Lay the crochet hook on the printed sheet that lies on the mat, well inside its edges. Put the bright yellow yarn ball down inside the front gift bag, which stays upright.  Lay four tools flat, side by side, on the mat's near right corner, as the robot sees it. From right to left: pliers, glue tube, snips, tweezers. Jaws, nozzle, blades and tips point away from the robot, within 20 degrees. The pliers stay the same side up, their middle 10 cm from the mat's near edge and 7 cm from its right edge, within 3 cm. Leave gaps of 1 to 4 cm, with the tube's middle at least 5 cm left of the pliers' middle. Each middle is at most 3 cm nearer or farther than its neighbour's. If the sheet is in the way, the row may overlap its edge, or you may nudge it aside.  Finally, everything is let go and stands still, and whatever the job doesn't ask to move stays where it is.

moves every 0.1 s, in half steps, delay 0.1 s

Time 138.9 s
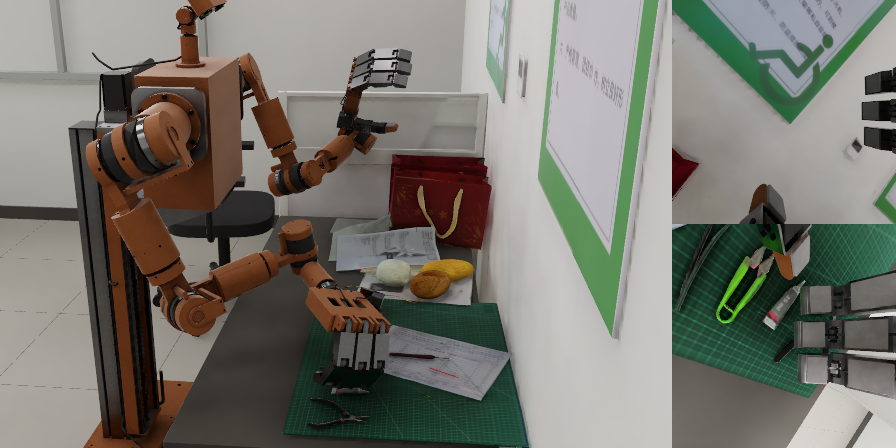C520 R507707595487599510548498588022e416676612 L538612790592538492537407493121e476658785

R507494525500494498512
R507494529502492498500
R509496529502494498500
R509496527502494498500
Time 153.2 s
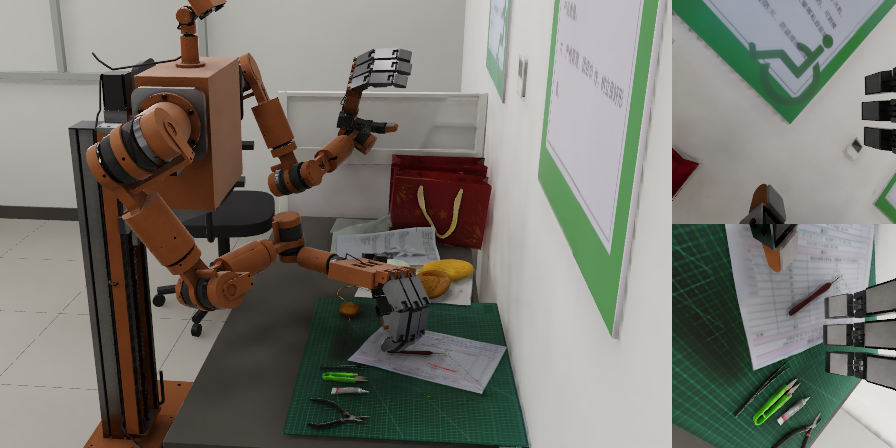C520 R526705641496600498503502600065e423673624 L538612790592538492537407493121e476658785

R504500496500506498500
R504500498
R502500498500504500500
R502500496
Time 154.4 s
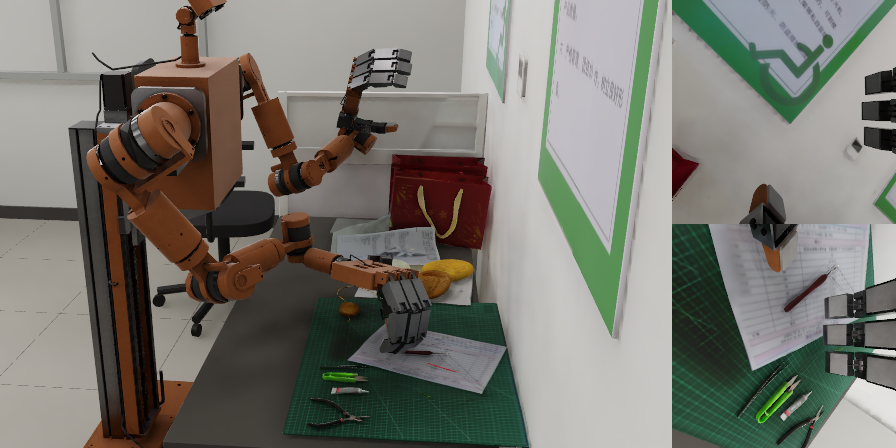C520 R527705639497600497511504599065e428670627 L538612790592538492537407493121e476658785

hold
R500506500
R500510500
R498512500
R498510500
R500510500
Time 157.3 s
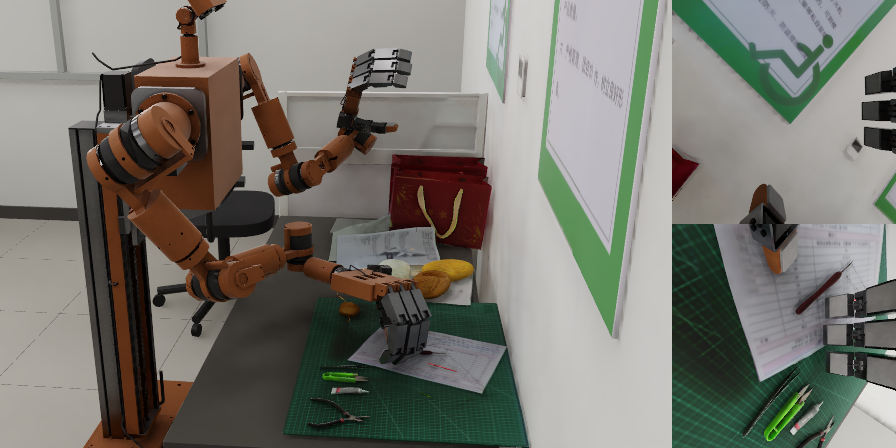C520 R527711639498600499511501599065e428670628 L538612790592538492537407493121e476658785

R501502506502494500500
R501502510500488500500
R503502512500486502500
R503502512500486502500
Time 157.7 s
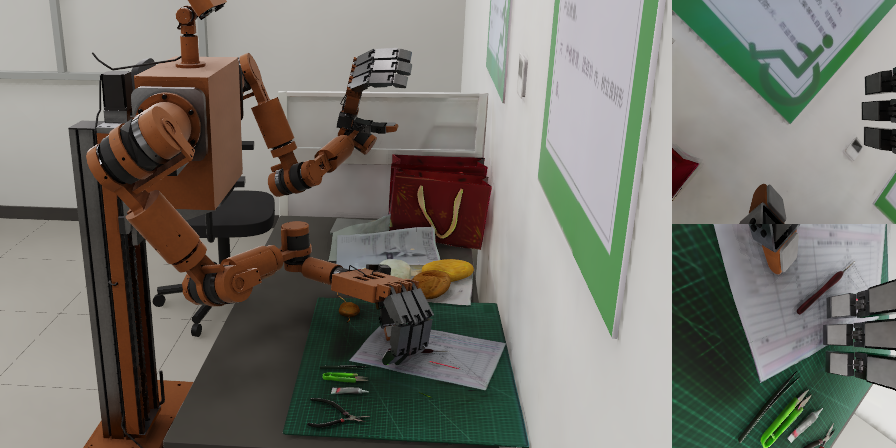C520 R528711640497600500506500600065e426672625 L538612790592538492537407493121e476658785

R501502508502490500500
R501502506502490500500
R503502508500488500500
R503502508500488500500
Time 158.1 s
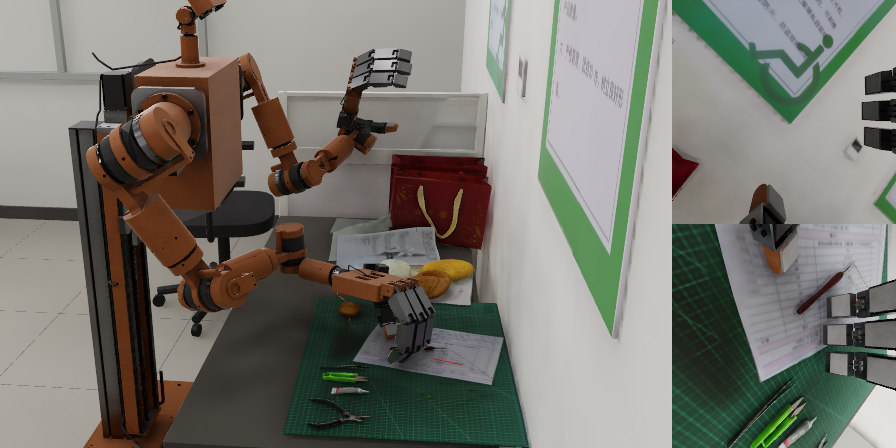C520 R528711642497600500498500600065e424673621 L538612790592538492537407493121e476658785

R501502506500490500500
R501502506500492502500
R500500504500494502500e484504498
R502500504502490500500e479506492
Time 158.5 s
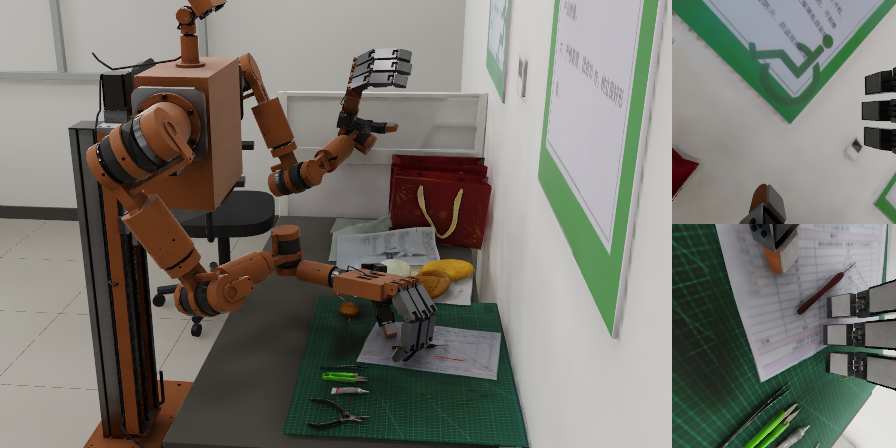C520 R529712644497600500491500600065e423674618 L538612790592538492537407493121e476658785

R503502506502488500500
R502502504500486500500
R502502504500486500500
R500502500500492500500
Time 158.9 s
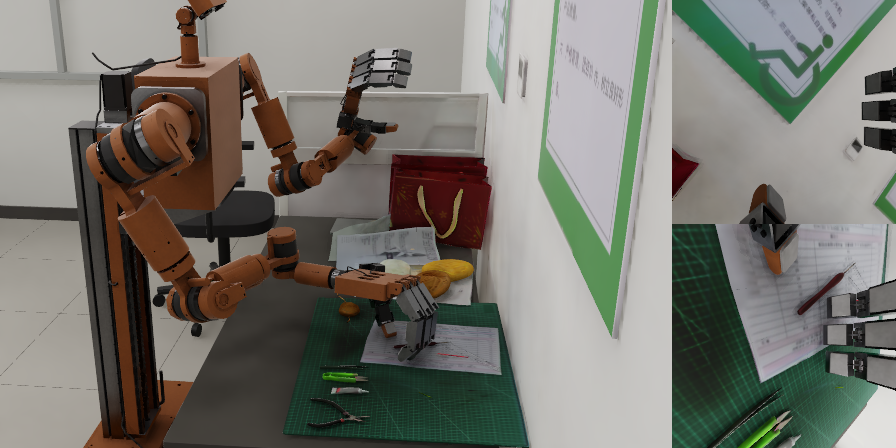C520 R529712645497600500482500598065e420675614 L538612790592538492537407493121e476658785

R502502498500488502500
R504500500500482502500
R504500498500482500500e476506468
R504502496500482500500e474506469
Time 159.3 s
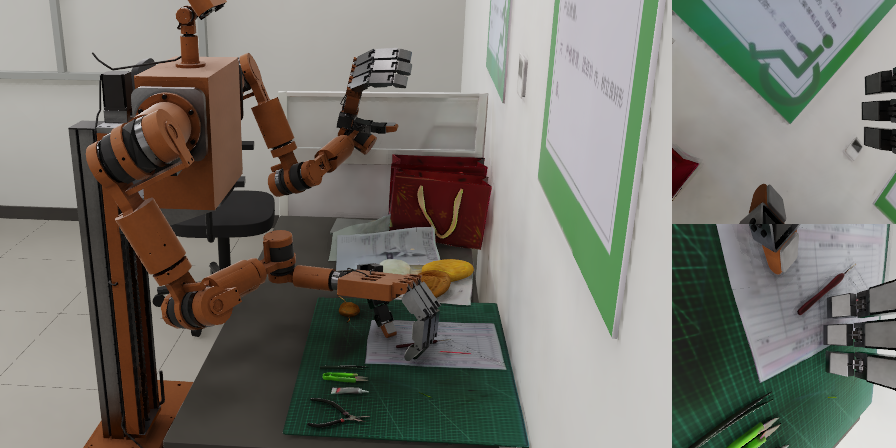C520 R530712645497600499472500596066e418676608 L538612790592538492537407493121e476658785

R502502496500480500500
R502502496500484500500
R502502496500488502500
R502502496500490502500
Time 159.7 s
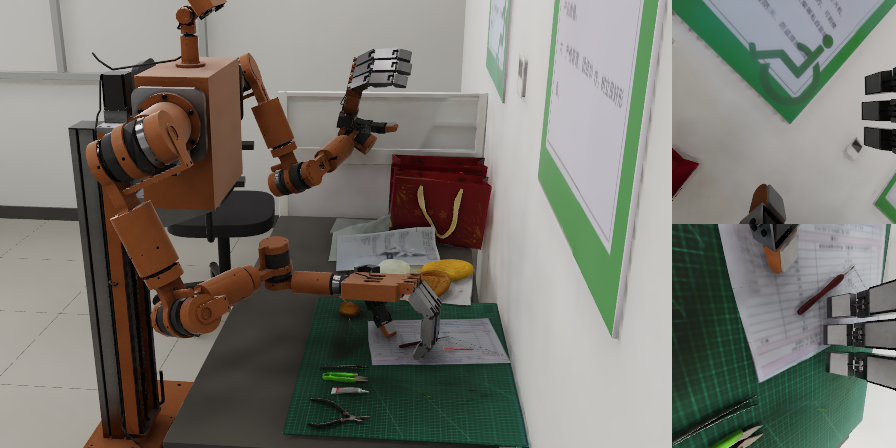C520 R531712645497600500460499592066e415677601 L538612790592538492537407493121e476658785

R502502496500494500500
hold
hold
hold
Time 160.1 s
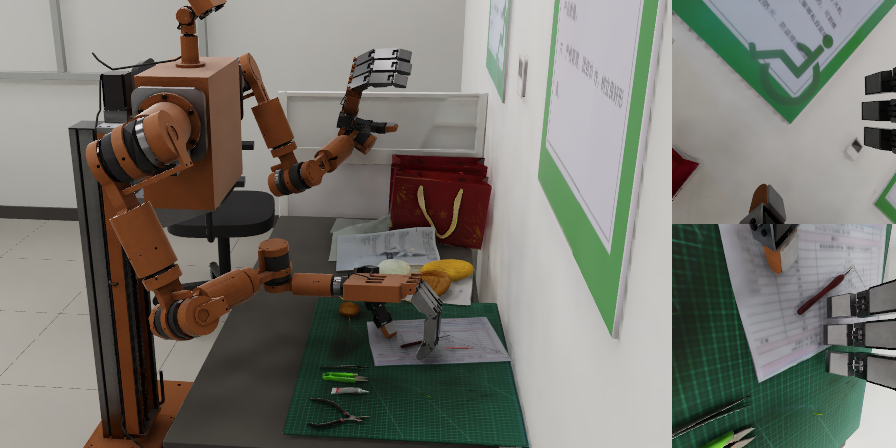C520 R531712645497600500457499590066e414677597 L538612790592538492537407493121e476658785

hold
R497500492498494500500
R496500486498490500500
R493500477498482502500
R491500471498474502500
R494500479500484500500
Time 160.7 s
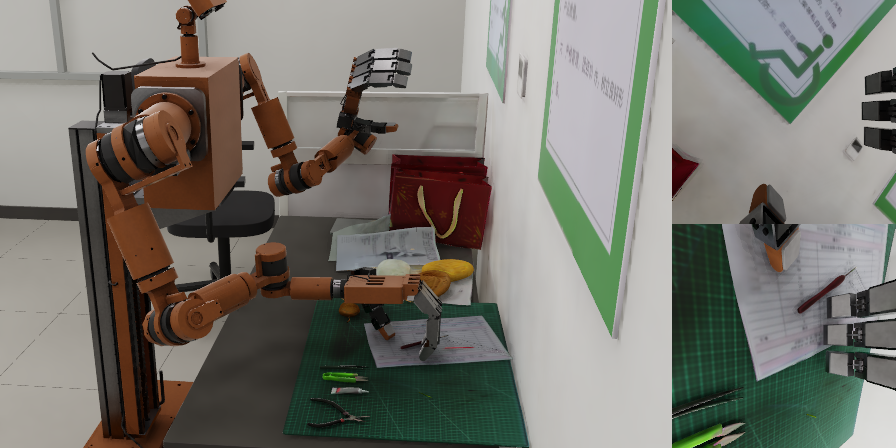C520 R530711642497600499447499585066e413676589 L538612790592538492537407493121e476658785

R493500477498484500500
R493500475498476500500
R496500478498482500500
R497500476498482500500
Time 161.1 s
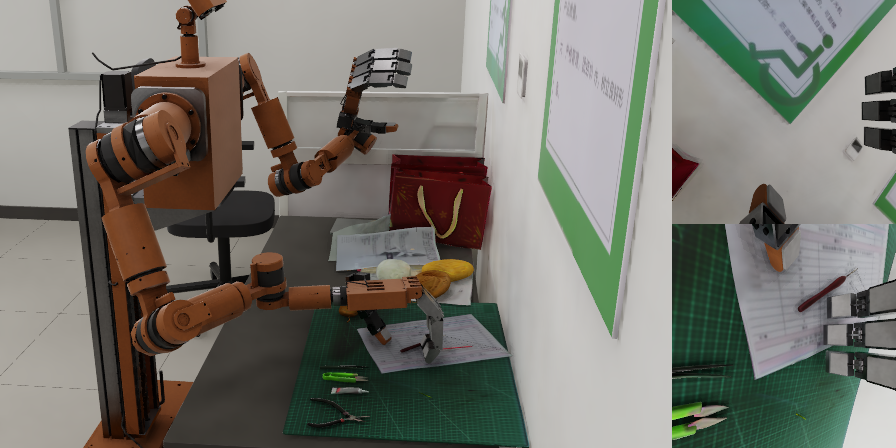C520 R529711638497600499436499577066e411673576 L538612790592538492537407493121e476658785

R497498474498474500500e487476439
R498498468498472500500e489470433
R499498470498472500500
R500498480498482500500
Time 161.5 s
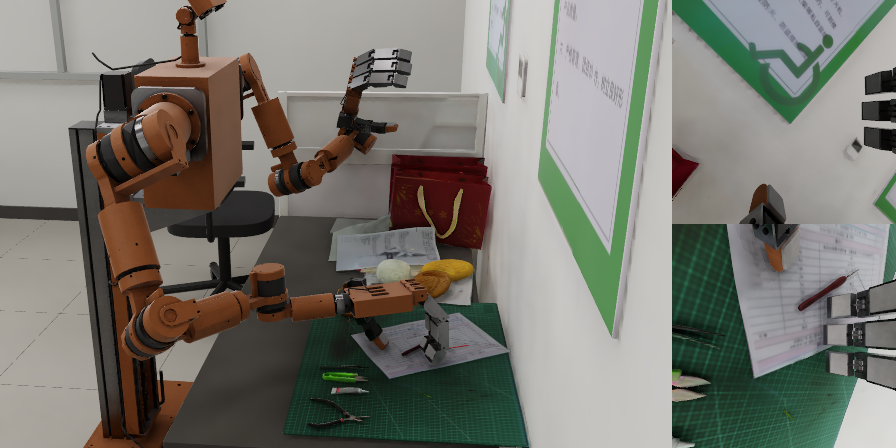C520 R529711634497600498423499564066e409668565 L538612790592538492537407493121e476658785

R500500482498484498500
R500498482500478498500
R502498482496482500500
R500500484496488500500
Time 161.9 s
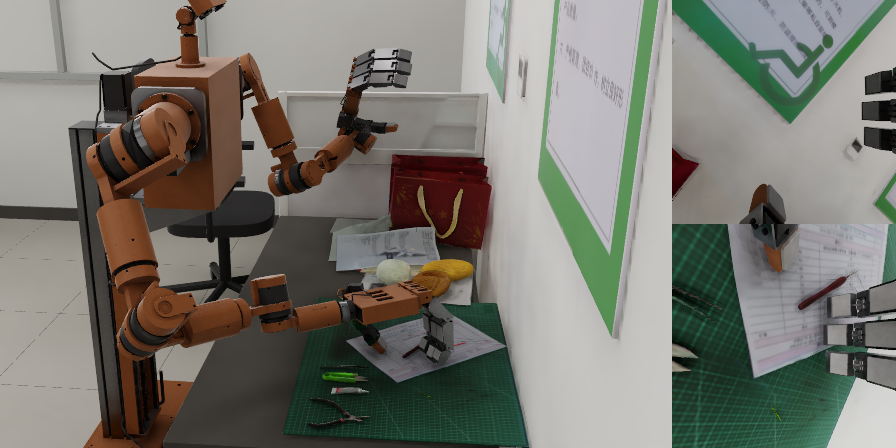C520 R528711630497600498415499553066e410664557 L538612790592538492537407493121e476658785

R499498488500488500500e497492488
R501490492498492498500e492498497
R502484496
R498476500
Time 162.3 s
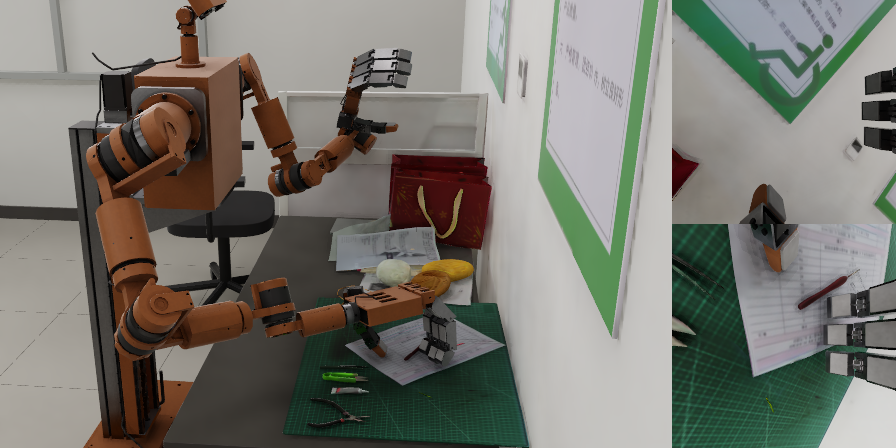C520 R529711628497600496412499548066e409662555 L538612790592538492537407493121e476658785

R498470500
R498468502
R498470504
R498482504
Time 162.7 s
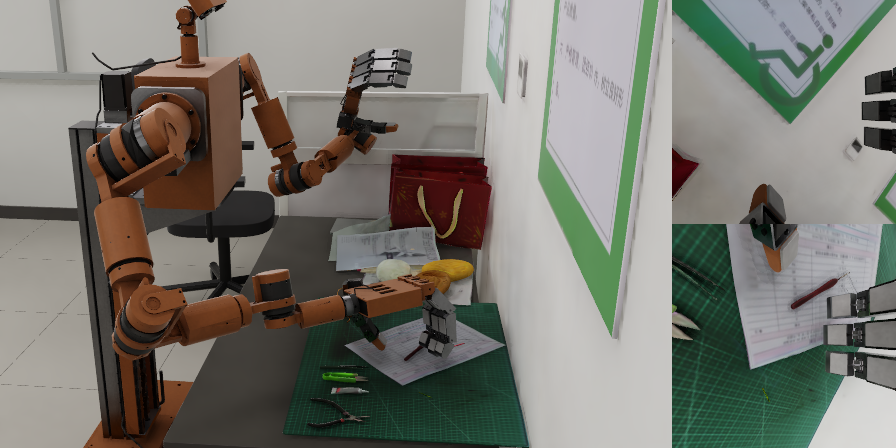C520 R528706628497600495412500548065e409661553 L538612790592538492537407493121e476658785

R500492502
hold
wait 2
R500510502
R500524502
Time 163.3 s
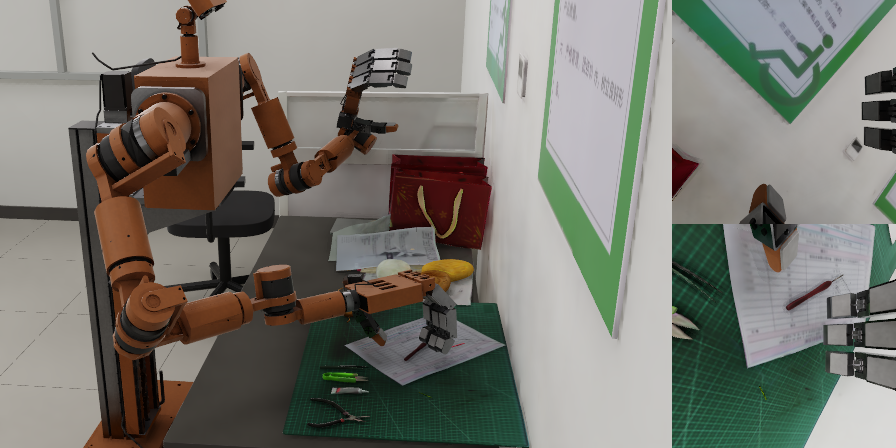C520 R528705628497600496412499547065e409661553 L538612790592538492537407493121e476658785

R498530502
R498524502
R500518500
R502516498
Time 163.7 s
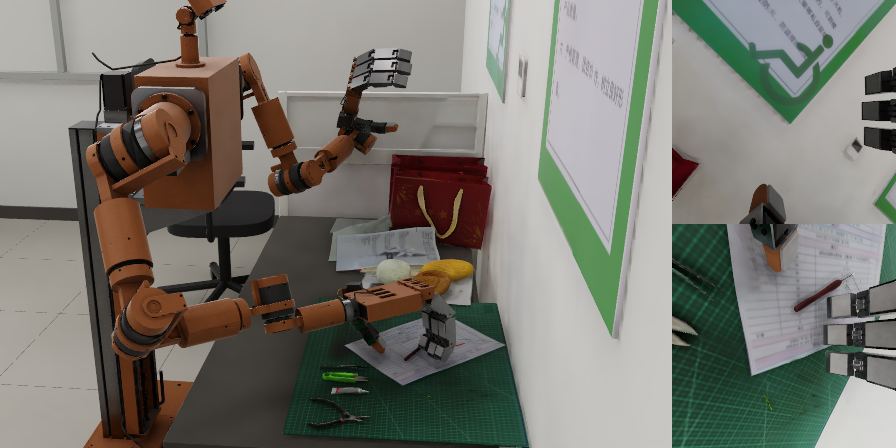C520 R528710628497600496412499547066e408663556 L538612790592538492537407493121e476658785

R502510500
R502506500
R494502501
R490500499
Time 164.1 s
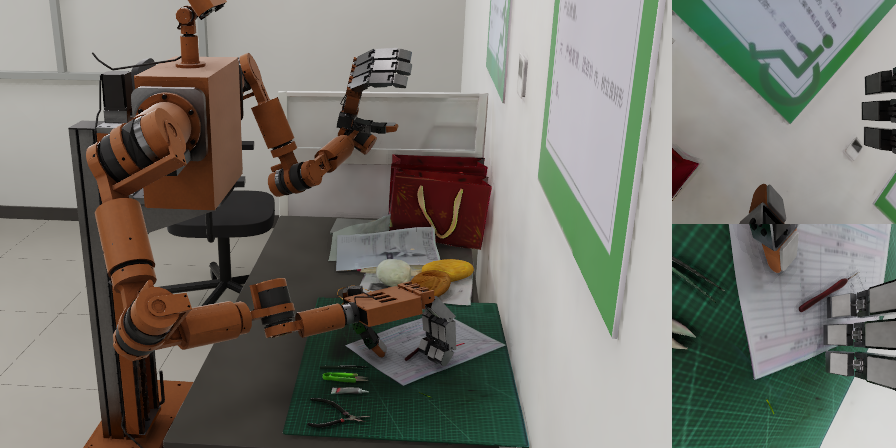C520 R528711628497600496412499548066e408663556 L538612790592538492537407493121e476658785

R488500499
R488502499
R492502499
R498500498
